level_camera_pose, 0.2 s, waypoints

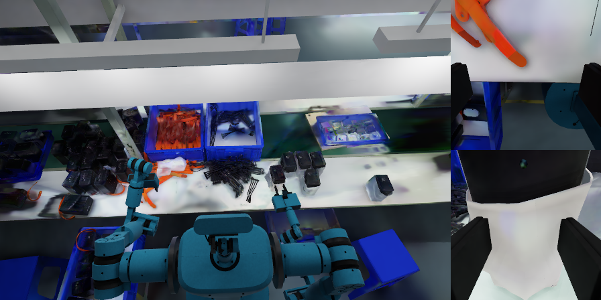R 304 1380 667, -16 22 96, 99 1 16, 44. L -453 1303 621, 0 100 1, 100 0 6, 72. Camera 1470, -1 83 56, 100 2 0
R576845417484522596599501516044 L387826405500600501600500506072

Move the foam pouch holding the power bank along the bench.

R576845417484522596599501516000 L387826405500600501600500505072
